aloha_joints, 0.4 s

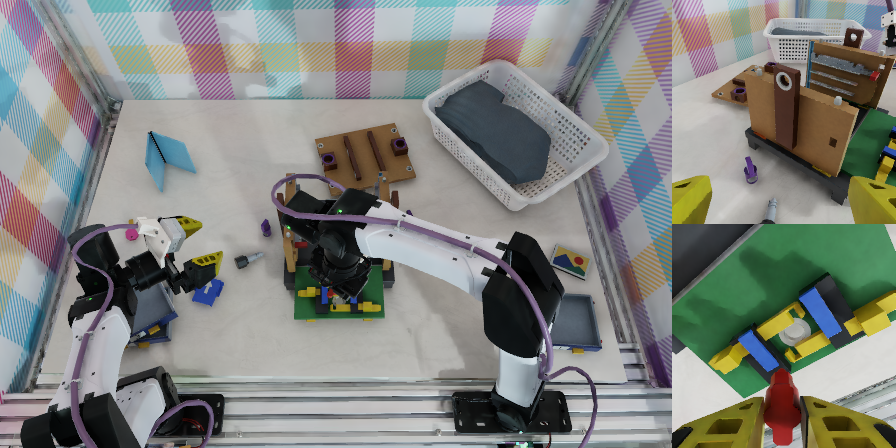R joints 56 106 89 -68 -2 91, 198 3 129, 2 9 -100, -57 -82 -8, 17. L joints 18 55 23 -2 68 32, 259 226 188, 58 -78 -21, -80 -60 0, 69. Camera -159 -6 967, 50 1 -87, -1 -100 -1
[0.314, 0.955, 0.401, -0.028, 1.189, 0.553, 0.74, 0.984, 1.849, 1.562, -1.194, -0.033, 1.593, 0.18]

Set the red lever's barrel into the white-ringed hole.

[0.315, 0.955, 0.401, -0.028, 1.189, 0.554, 0.74, 0.988, 1.909, 1.464, -1.103, 0.011, 1.614, 0.00]
